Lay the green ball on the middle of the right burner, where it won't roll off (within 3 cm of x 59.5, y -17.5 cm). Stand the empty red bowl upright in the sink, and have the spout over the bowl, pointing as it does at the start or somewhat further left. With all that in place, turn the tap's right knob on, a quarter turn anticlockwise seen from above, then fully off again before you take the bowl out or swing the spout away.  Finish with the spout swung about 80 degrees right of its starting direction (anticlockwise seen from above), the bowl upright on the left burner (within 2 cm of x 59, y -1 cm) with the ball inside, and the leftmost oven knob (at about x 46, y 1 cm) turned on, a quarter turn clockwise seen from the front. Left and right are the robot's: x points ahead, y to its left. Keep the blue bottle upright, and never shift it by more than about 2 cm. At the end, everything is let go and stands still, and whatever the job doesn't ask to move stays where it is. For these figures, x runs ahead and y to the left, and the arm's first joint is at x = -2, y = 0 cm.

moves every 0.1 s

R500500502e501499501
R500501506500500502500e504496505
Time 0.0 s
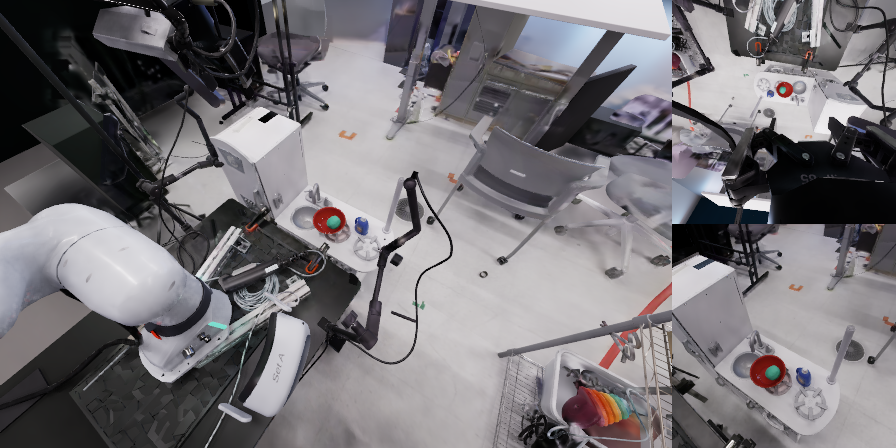C556 R453568375516596522410506543088e391520253

R501503513501500504500e509490510
R501505523501500507500e516484518
R503507535502501510500e523477528
R505508546503501512500e531471538
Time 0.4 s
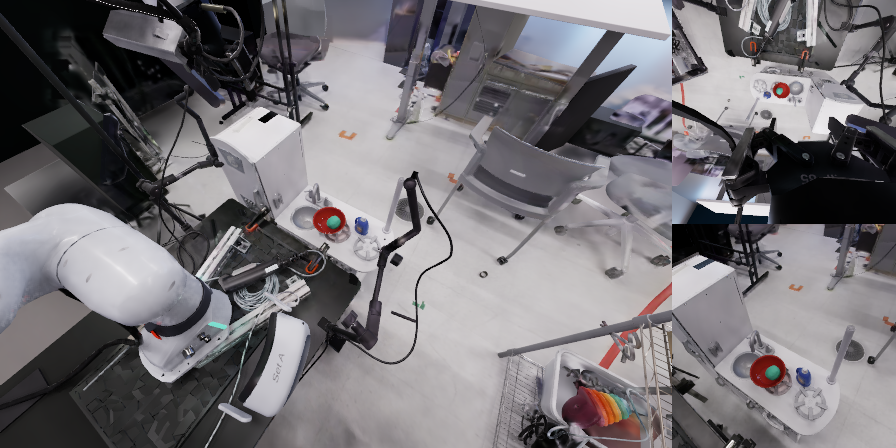C556 R452570378513597522410502543088e392518255

R508512555503502514500e539468547
R510517563502503516500e545466557
R513523569501505518500e550467567
R517530574501507518500e553471576
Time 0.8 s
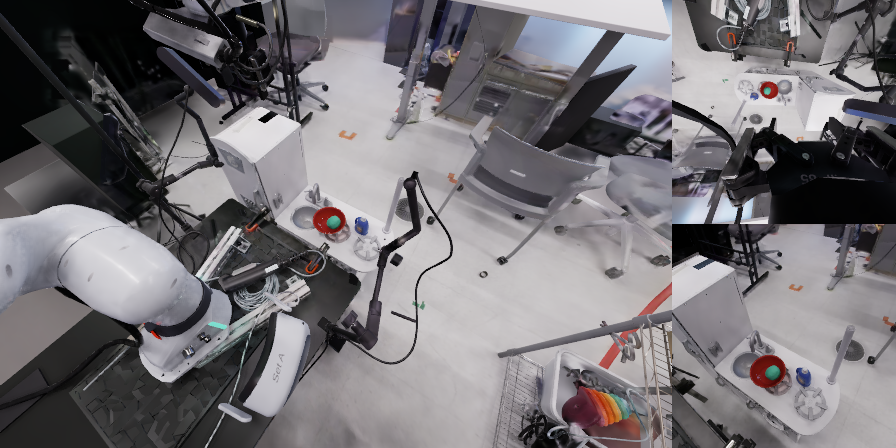C556 R455576394498597524412487546088e403509270

R521539578500509518500e555477584
R525549581499511518500e556484591
R528559581498513517500e555493598
R532570581497514515500e554503603
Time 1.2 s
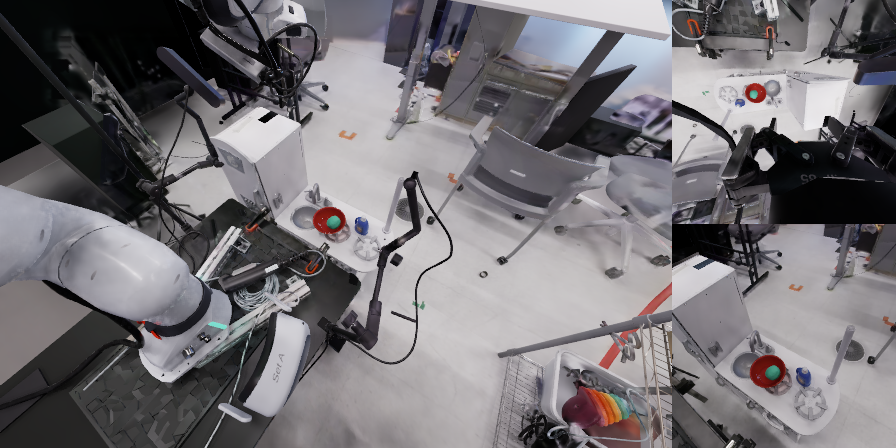C556 R461592413483595524421472554088e417505293

R536582578496516513500e551515606
R538593573495517511500e548526607
R540603566494518509500e543538606
R542612558493519506500e538549604
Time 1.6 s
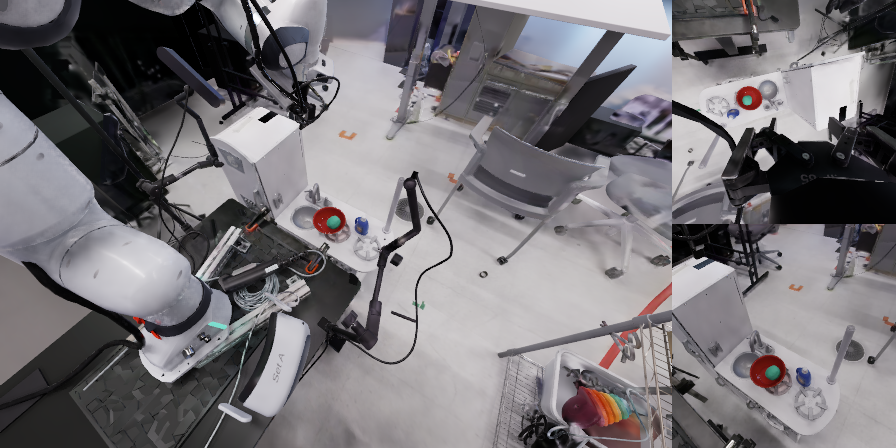C556 R470620430475594523434467567088e430510321

R543618549492519503500e532559600
R543623540492518501500e526568594
R543626530491517498500e521575587
R543626519491517496500e515581578
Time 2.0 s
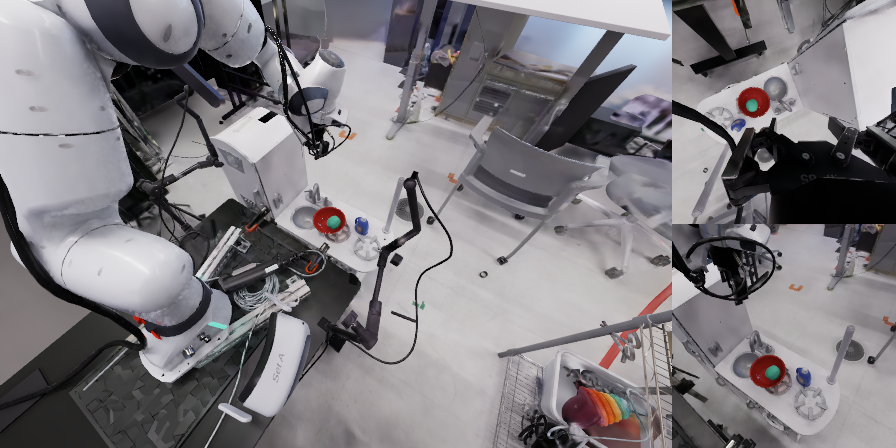C556 R481657437476596518448472581088e438527346

R541624510491515494500e510585569
R539620502491514492500e505586560
R537614495492512490500e501586551
R535606489492511489500e498584542
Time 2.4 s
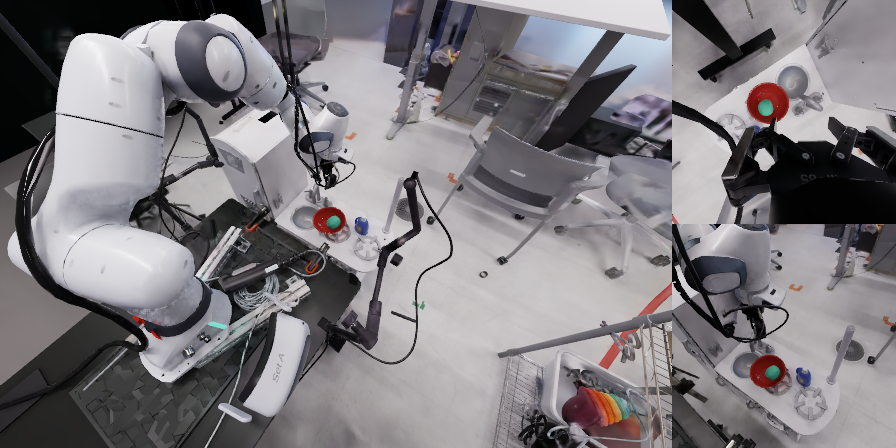C556 R490693433483598510458484589088e441550363

R533596485493509489500e496580533
R531585484494507489500e494575526
R528574484495506490500e493568519
R525562485496505490500e493560514
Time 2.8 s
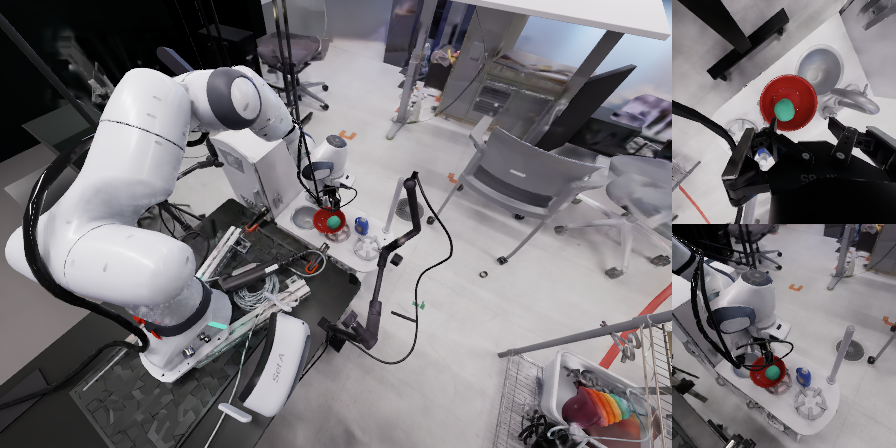C556 R497719424492600503463494593088e440569370

R521550488497504491500e493551510
R518537493498503492500e494540506
R514524499499502494500e494528504
R511512504500502496500e495518503
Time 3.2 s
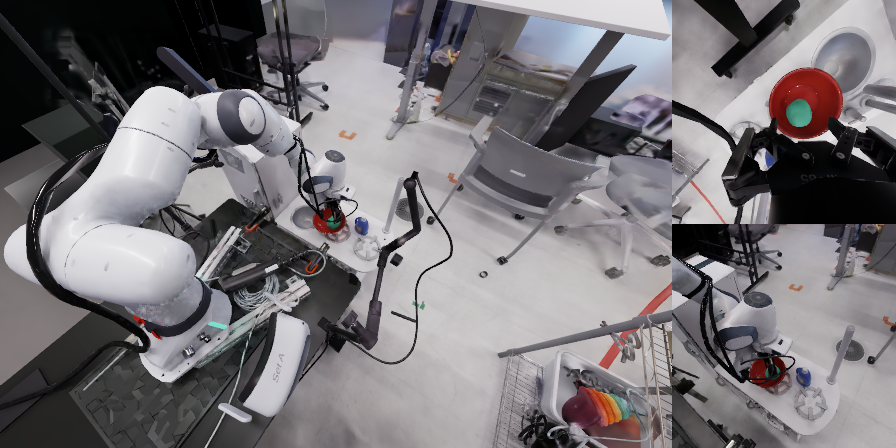C556 R500731419497600500464499593088e439580372

R509504507501502497500
R507500508501502497500
R506499507501502497500
R505500506
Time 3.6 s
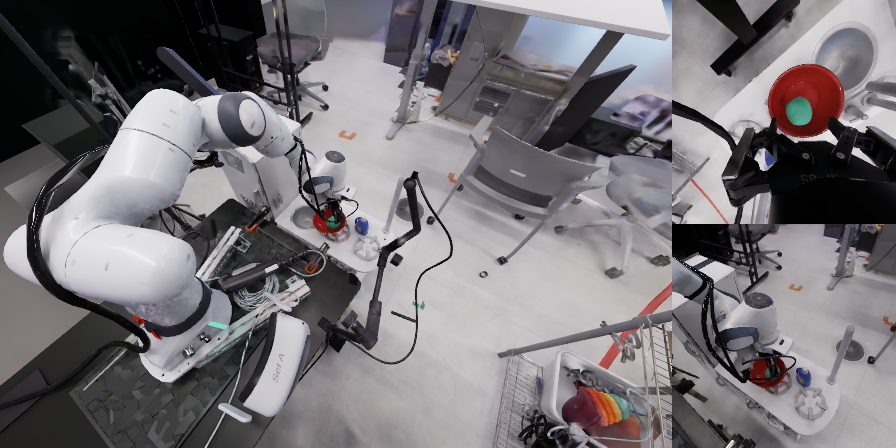C556 R501731419498600500464499593088e439581372

R504500505
R504501504
R503501503
R502501501
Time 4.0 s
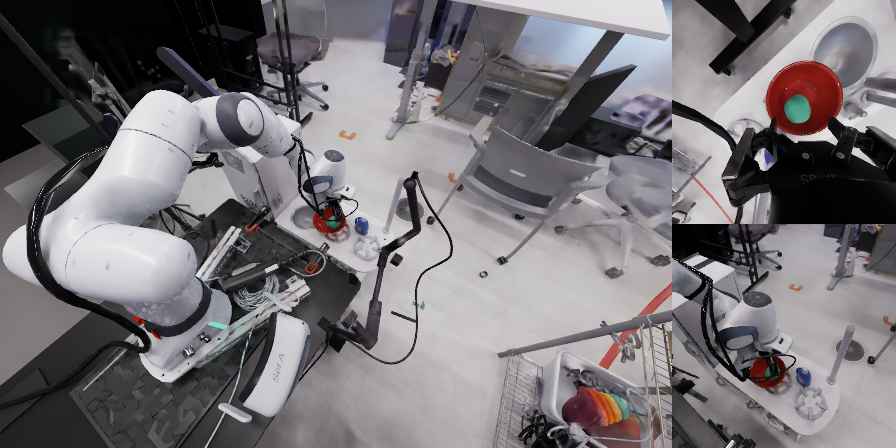C556 R501731421500600500466499594088e438582372

hold
hold
hold
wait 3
R499513501500500501491
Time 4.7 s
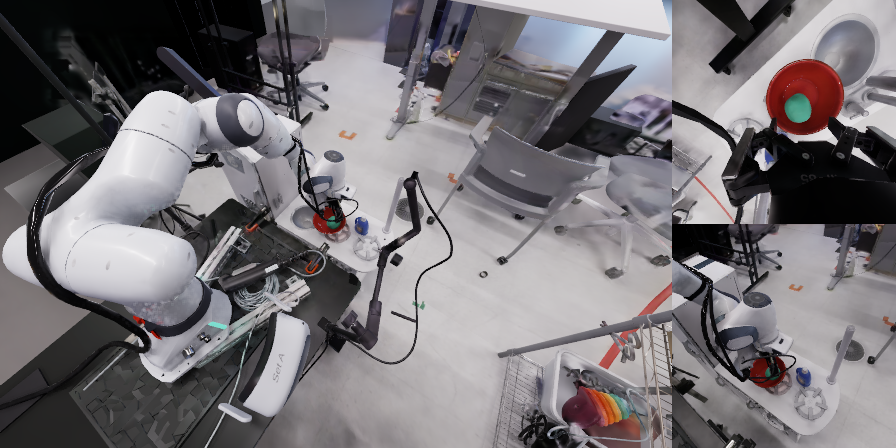C556 R502731421500600500466500594086e438584372

R499526503500500501491
R499537504500500501495
R499545504
R500541504
